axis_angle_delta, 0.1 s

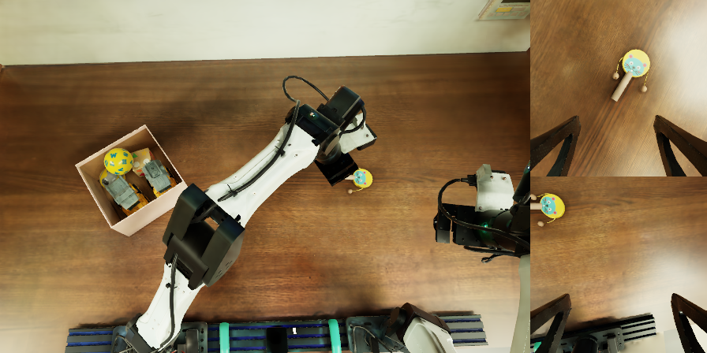R 193 -353 196, 26 -14 -96, -15 -98 10, 95. L 366 -147 108, 11 -40 -91, -89 -44 9, 73. Camera 71 25 792, 36 -1 -93, -3 -100 0

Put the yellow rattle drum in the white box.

right position: 0.0 0.0 0.0
left position: -0.7 -4.0 0.0; rotation: -0.43 -0.34 -0.84 7.5; gripper: 7.4
